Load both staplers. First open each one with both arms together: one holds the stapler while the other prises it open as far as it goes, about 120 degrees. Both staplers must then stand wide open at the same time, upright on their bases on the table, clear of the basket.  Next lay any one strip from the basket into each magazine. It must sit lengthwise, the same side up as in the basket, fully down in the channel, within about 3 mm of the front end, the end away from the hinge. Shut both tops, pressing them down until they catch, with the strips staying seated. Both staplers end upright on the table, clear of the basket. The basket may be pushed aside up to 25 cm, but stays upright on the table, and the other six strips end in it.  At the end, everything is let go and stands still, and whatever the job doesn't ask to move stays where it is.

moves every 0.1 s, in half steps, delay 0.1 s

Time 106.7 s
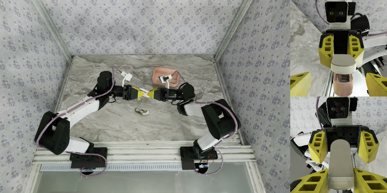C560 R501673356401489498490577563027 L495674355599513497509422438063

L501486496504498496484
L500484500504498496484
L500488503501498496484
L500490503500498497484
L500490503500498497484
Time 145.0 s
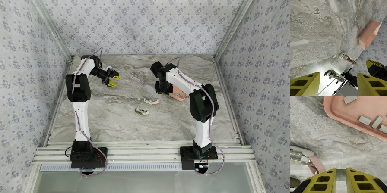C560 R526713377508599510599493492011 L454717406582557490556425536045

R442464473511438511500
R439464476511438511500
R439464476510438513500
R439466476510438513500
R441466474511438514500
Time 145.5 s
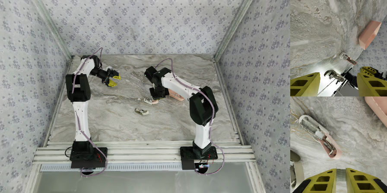C560 R517713370503600509596494527011 L454717406582557490556425536045

R439466473511438514500
R438464474511438514500
R436464476510438516500
R436466476510438516500
R436468476510438516500
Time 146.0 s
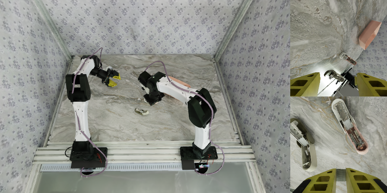C560 R509714363500600507581496559011 L454717406582557490556425536045

R439476478510442516500
R444482483511450517500
R451486490508458517500
R459490493510466516500
R462490496508470514500
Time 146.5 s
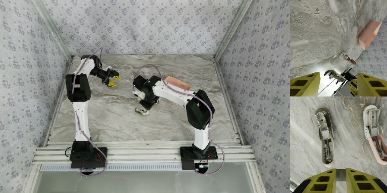C560 R502714358495600506562498579011 L454717406582557490556425536045

R463492497508474514500
R463492497508476514500
R467492498507480513500
R469494497506480514500
R467494498506482514500
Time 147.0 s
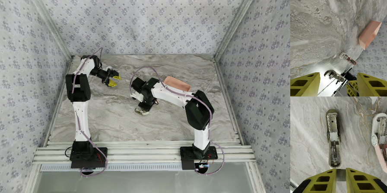C560 R500716356494600506553498585011 L454717406582557490556425536045

R470494498507484513500
R473490501506488511500
R475488503506490511500
R477488506506492511500
R477488506506494511500
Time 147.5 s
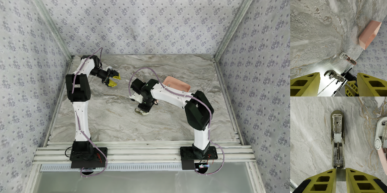C560 R499716355493600506550498587011 L454717406582557490556425536045

R477488506506494511500
R479488504504494510500
R486488503503496509500
R491490503503498506500
R494490503
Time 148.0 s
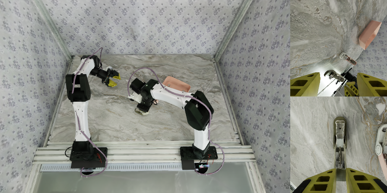C560 R497716356489599507547499588011 L454717406582557490556425536045

R499490501
R500492500
R500492500
R500492500
R500492500
R500494500
hold
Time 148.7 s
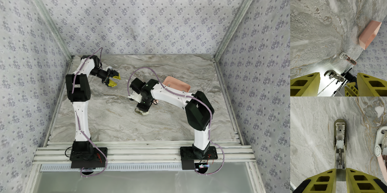C560 R496715356488599508547499588011 L454717406582557490556425536045

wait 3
R496502504
R490504507
R476508515
R462512524500504500500
R452526531
R455550528496506496500
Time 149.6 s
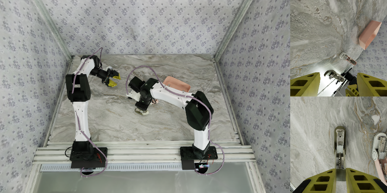C560 R491713358484598510547498588011 L454717406582557490556425536045

R467568521494506494500
R473570518496506496500
R480556517497506497500
R482552515
R487554513
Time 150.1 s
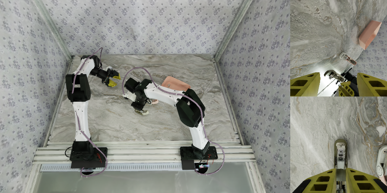C560 R488720360486599509547499588011 L454717406582557490556425536045

R487554510
R491556508499504496500
R496558504497504494500
R500558503496504493500
R503560500494504491500
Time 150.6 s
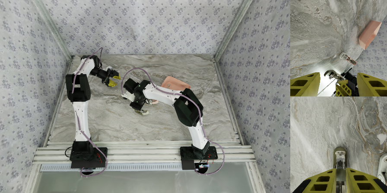C560 R485723362484598511547498588011 L454717406582557490556425536045

R506560500494504491500
R507558499494504491500
R507556499494504491500
R507550499494504491500
R507548499494504491500
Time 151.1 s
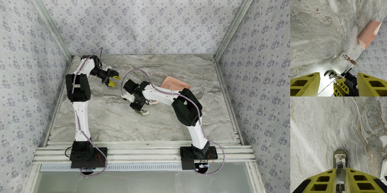C560 R485725362484598511547498588011 L454717406582557490556425536045

R509546497494504491500
R509546497494504491500
R509546497493504490500
R509540497494504491500
R507524499497504494500
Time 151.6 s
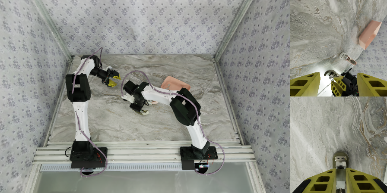C560 R485730362487599508548499588011 L454717406582557490556425536045

R503506500
hold
hold
R501500501
hold
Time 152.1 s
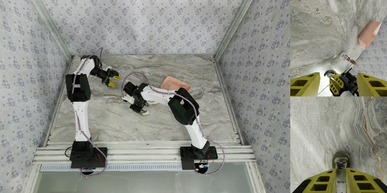C560 R485731362487599508549499587011 L454717406582557490556425536045

hold
R503500503
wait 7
R503500503
R503500503
R503500503
hold
hold
hold
hold
R500500503
hold
hold
R499500504
hold
hold
R497496503
R497496503
R497496503
R497496503
R497496503
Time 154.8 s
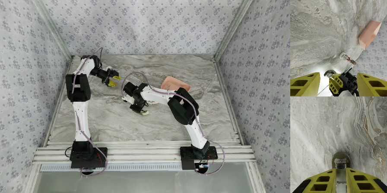C560 R485732362487599508549499587011 L454717406582557490556425536045

R499496501
R499496501
hold
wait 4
R500500500500500500514
hold
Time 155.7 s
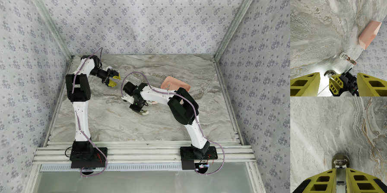C560 R485731362487599508549499587015 L454717406582557490556425536045

R500500500500500500496
R500500500500500500494
R500500500500500500494
hold
hold
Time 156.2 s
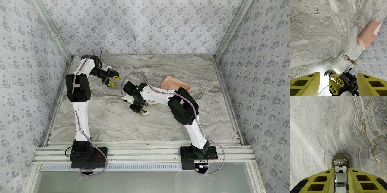C560 R485731362487599508549499587016 L454717406582557490556425536045

hold
R500496500
R500492500
R500490500
R500488500
R503490497499500499507
R504492496499500499507
R506494494499500499505
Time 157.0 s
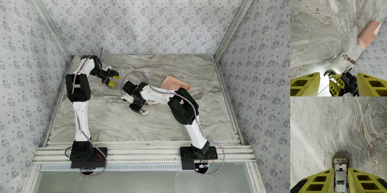C560 R484730363486599509549499587022 L454717406582557490556425536045

R506496494
R507496496
R507496496
R504492496
R503486497
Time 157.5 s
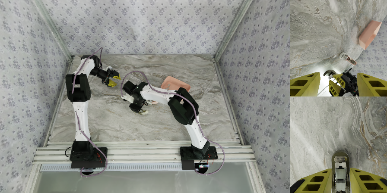C560 R485730363487599508549499587022 L454717406582557490556425536045

R501482499
R499476499
R496468501
R496460501
R501444504501496504500
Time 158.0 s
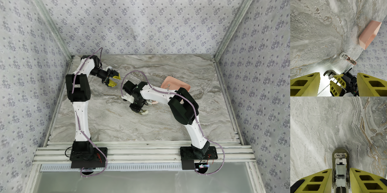C560 R485728362488599507549499587022 L454717406582557490556425536045

R507428507503494506500
R527424521503486509500
R542420531504478513500
R556434543506470517500
R559450546506464520500
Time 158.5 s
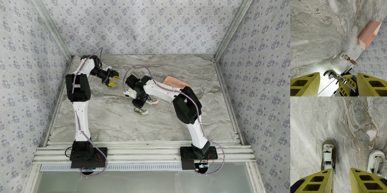C560 R492720369487599509545498589022 L454717406582557490556425536045

R549470533504462518500
R548486526503458517500
R547492527503454520500
R542488529504456521500
R542482537507456524500
